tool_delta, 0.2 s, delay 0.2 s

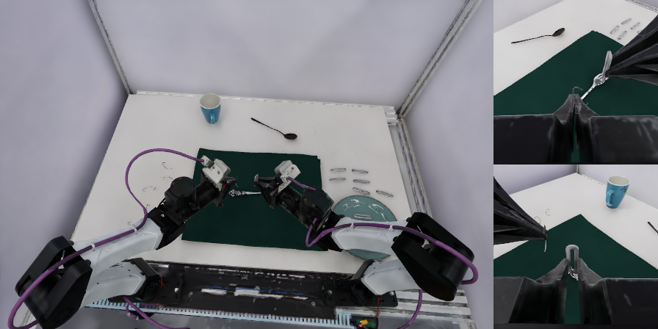R 45 752 432, -72 2 70, 70 0 72, 12. L -32 752 435, 70 16 70, 70 3 -71, 1. Camera 930, 1 84 55, 100 -1 0

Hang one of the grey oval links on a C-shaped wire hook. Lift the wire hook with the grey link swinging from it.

R500500500500500500493 L541506521503514496499
